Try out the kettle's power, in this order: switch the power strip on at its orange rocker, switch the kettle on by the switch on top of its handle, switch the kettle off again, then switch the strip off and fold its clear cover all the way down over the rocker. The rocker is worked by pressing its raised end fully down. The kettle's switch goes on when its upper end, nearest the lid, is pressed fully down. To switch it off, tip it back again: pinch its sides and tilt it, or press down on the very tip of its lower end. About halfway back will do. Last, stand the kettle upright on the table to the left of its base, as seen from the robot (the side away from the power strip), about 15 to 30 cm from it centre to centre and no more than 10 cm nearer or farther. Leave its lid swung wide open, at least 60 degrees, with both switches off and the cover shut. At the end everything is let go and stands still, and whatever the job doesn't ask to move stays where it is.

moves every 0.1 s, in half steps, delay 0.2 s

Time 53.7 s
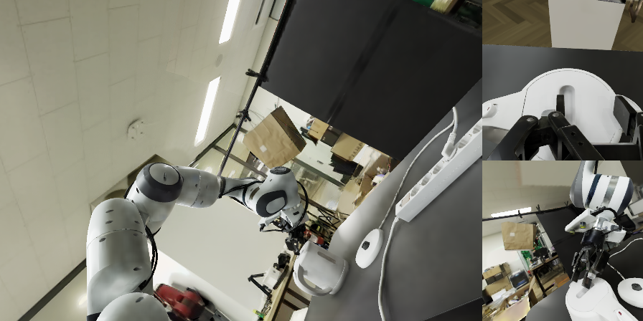C490 R538541541456558569585503552056e499435425

R503504504
hold
R502504496
R503504495
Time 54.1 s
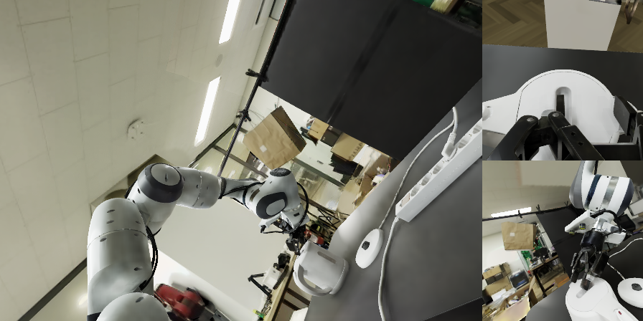C490 R539542542458557570586501551056e499435425

R501502494
R499502493
R499502493
R496502494
R496502494
R496502494
R496502494
R496502495500500500460
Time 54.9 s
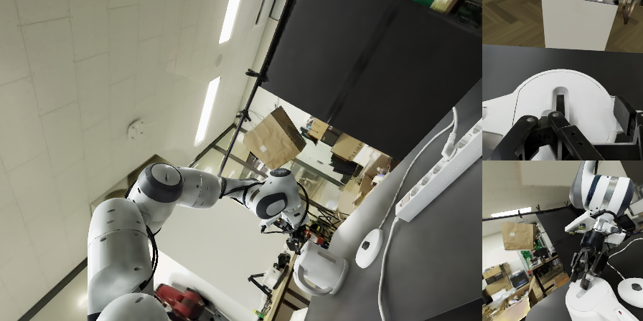C490 R539542542459557571586500550056e499435425

R496502495500500500460
R496504495500500500460
R493504496499498502460
R494502499497498501460
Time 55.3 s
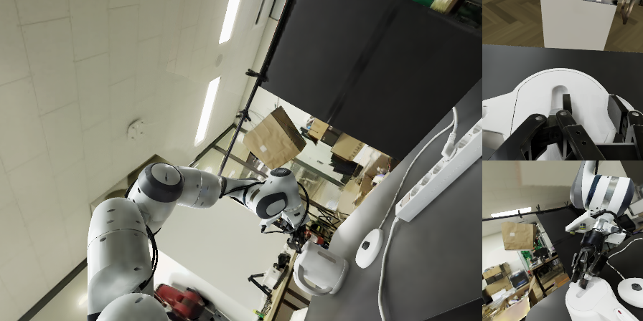C490 R540542542459557571587500550043e500435425

R494502499497498501460
R494502499497498501460
R494502499
R494502499
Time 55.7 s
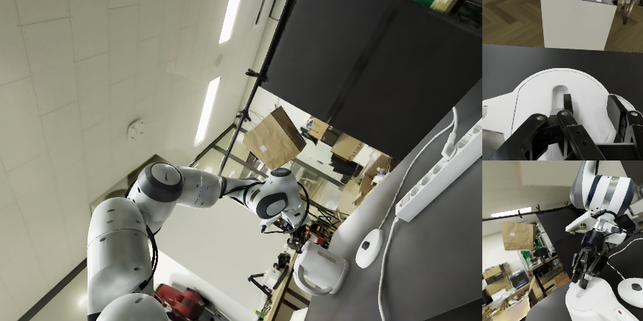C490 R540542542459557571587500550042e500435425

R494502499
R494502499
R492498498502498496490
R492496498504498493490
R492488498508498484490
R492482498512500477490
R492474498518500469490
R490468497521500463490
R489466495523500460490
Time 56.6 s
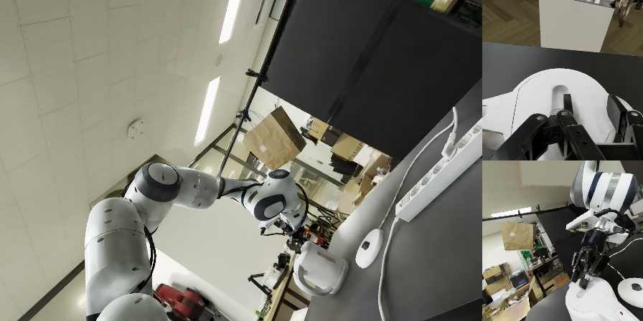C490 R539541542462557573586493550042e498433424

R488466494524500458490
R487466491524500458490
R487464491523498460490
R486464488523498460490
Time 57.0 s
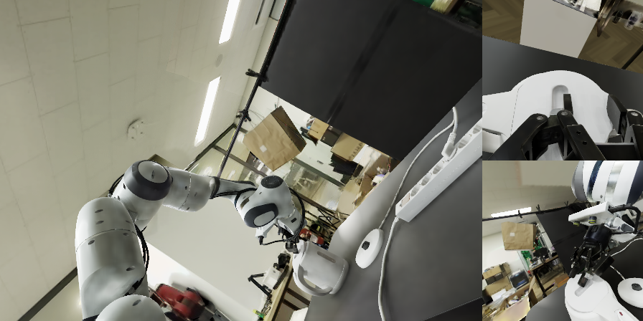C490 R538537541473554579583472548042e496428421

R488464489524500458490
R488466489524500458490
R487466491522500457490
R487468491521500459490
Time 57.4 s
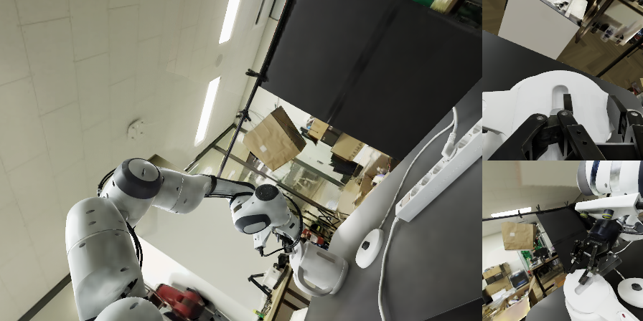C490 R535534540483549586576451543042e493424418

R485470490521500459490
R486470488523500460490
R486472488524498458490
R487472486525498459490
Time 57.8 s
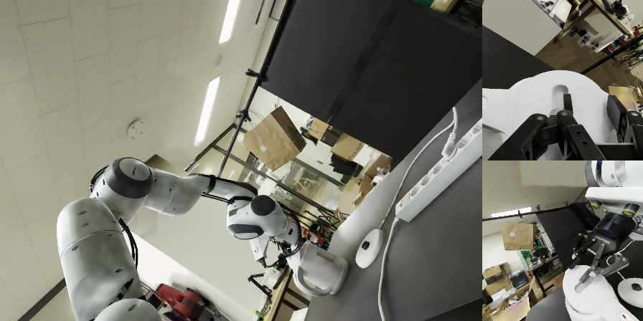C490 R533531539492542590565433537042e491420416

R487474486526498457490
R487476486526500457490
R487476486526500457490
R488480487524500461490
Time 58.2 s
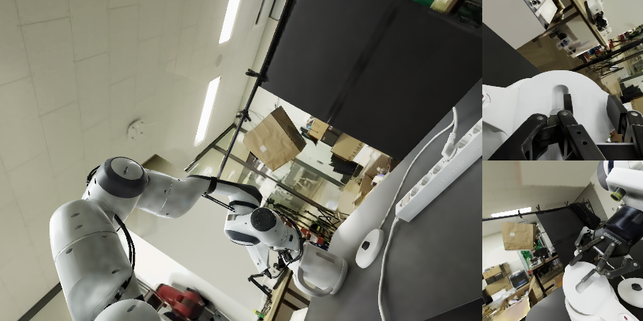C490 R529528537499533594550418529042e489418414

R488482487524500463490
R492484489522502466490
R496486491520502470490
R499486493514502476490
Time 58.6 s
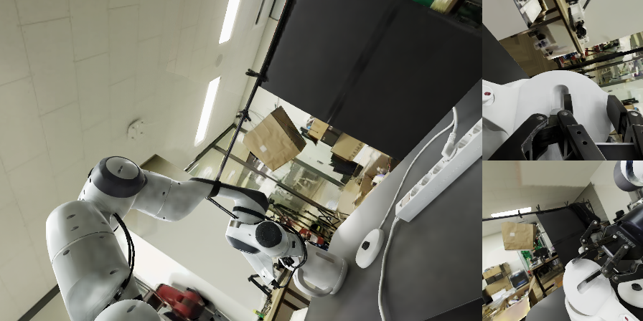C490 R526526535503522598533408520042e488417413

R503488495513502480490
R510490498509504487490
R514490498507504490490
R518490500505504494490
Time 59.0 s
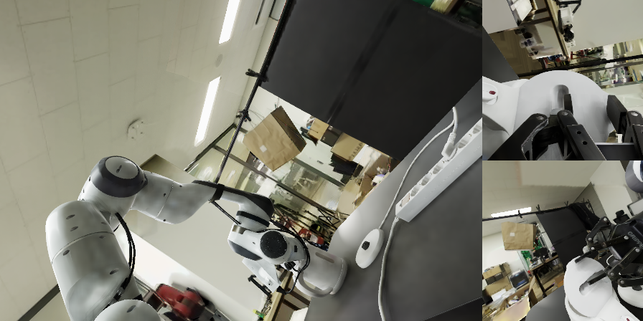C490 R523526534504515599523404514042e488417413

R520490501505504496490
R520490501505504496490
R519490503505504496490
R516490504504502497490
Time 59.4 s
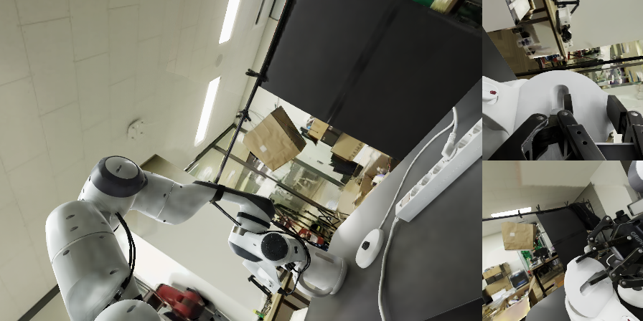C490 R523526533505514599521403513042e488417413

R511492505
R505492507
R502492510
R500492509
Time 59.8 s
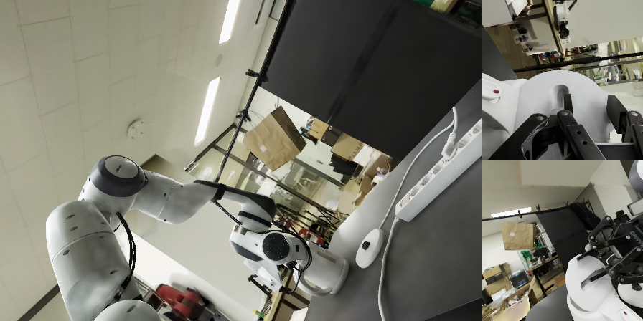C490 R525526532506513599520403512042e488417413

R500492509
R500492509
R500492509
R500492509
R498492508
R498494508
R499494506
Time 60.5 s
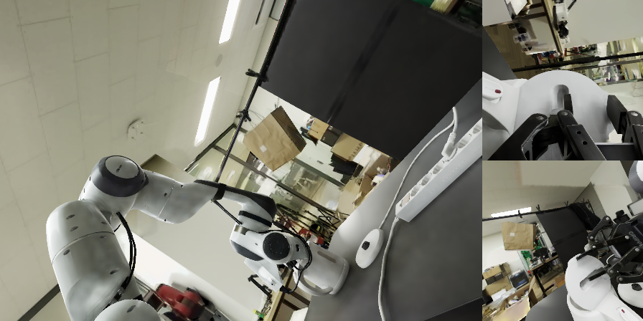C490 R525525533507513599520403512042e488417413

R500496504
hold
hold
hold
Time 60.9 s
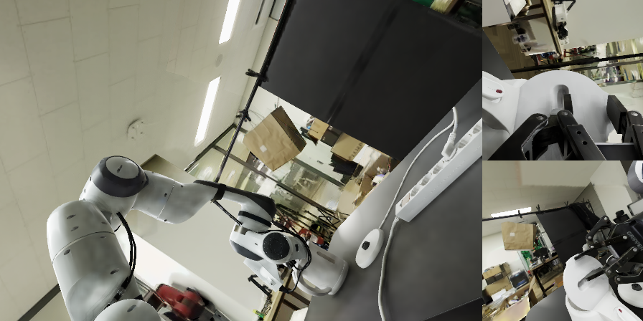C490 R525525534506513599520403511042e488417414

hold
R499500497500500500514
R499502497500500500507
R497504496500500500507
R496506495
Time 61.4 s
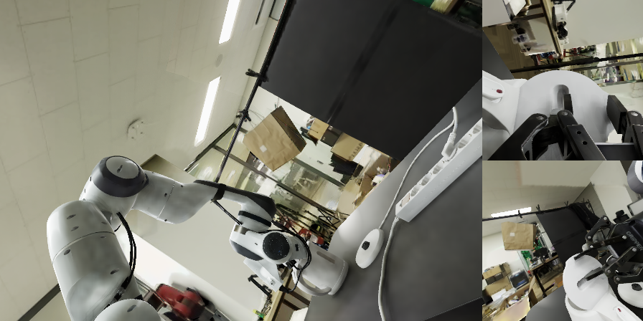C490 R525525534506512599519403511045e488417414

R492504494
R488504492
R484504487
R479504485
R471504478500502500514
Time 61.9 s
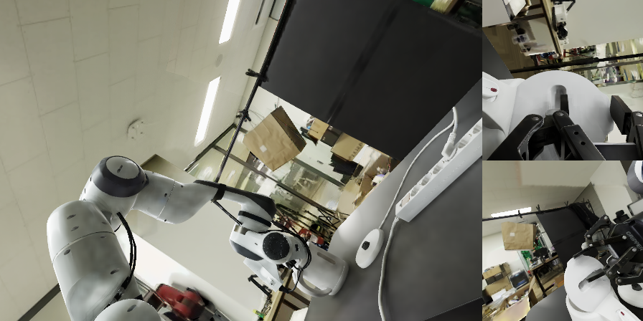C490 R525525534506512599519403511049e488417414

R466502474500502500514
R463502459500502500511
R462502442
R465498419
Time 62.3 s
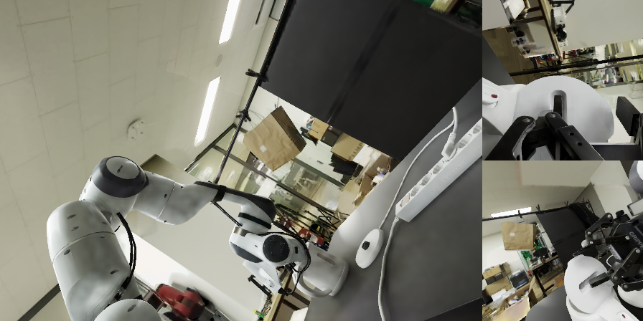C490 R522525534505512599521403510062e488417414

R469494399
R477490387497504496517
R482490381497504496517
R484490395497502496515
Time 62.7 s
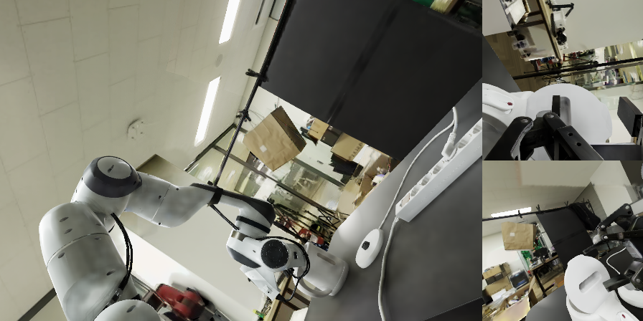C490 R518525527505511599522403510064e485414411

R485492411497502496506
R483494435
R484496456
R485500468
